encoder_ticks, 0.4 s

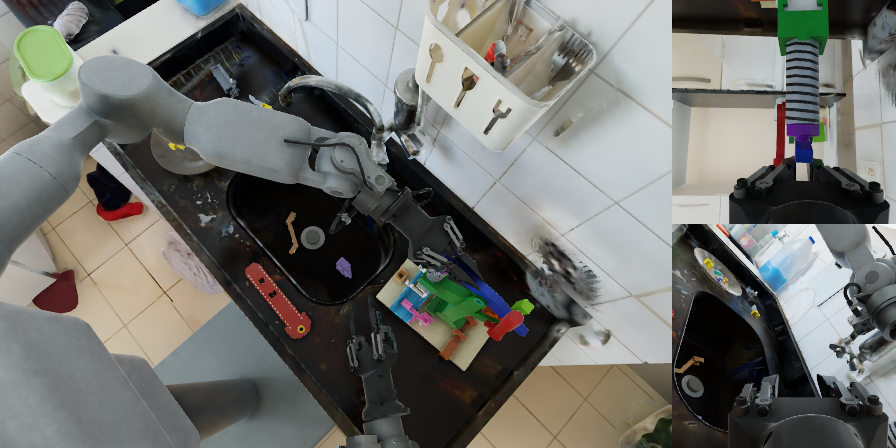R joints 39 16 -126 116 1 23 32, 406 -108 332, 55 81 -18, 59 -23 78, 46. L joints -15 -66 62 -77 110 1 -30, 548 -214 443, 10 -97 -23, 100 10 1, 14. Camera 293 -157 1080, 23 25 -94, 73 -68 0
2487,2225,619,3363,2062,2312,2410,46,1877,1298,2756,1177,3300,2055,1709,14

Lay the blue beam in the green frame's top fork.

2487,2225,619,3363,2062,2312,2410,47,1880,1297,2757,1180,3302,2060,1709,0
